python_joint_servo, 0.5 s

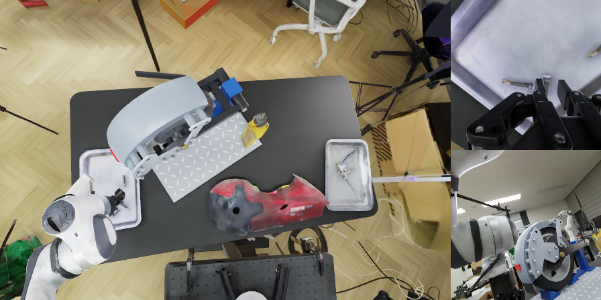R joints 78 48 -33 -107 43 143 153, 436 435 46, -1 0 -100, 70 -71 -1, 23. Camera 461 135 904, 15 -15 -98, -13 -98 13
arm.servo_j([1.354, 0.837, -0.573, -1.874, 0.747, 2.488, 2.670])
arm.gripper.move(0.023)

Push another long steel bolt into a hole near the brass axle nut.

arm.servo_j([1.375, 0.917, -0.596, -1.826, 0.829, 2.485, 2.627])
arm.gripper.move(0.024)
